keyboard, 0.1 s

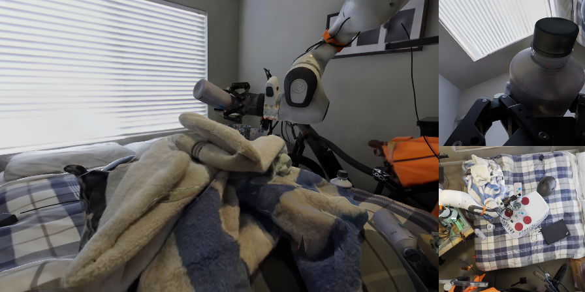R -2 44 830, -91 -6 41, -22 91 -36, 65. Camera 479, 0 24 97, 100 -1 0

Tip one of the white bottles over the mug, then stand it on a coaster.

> x40
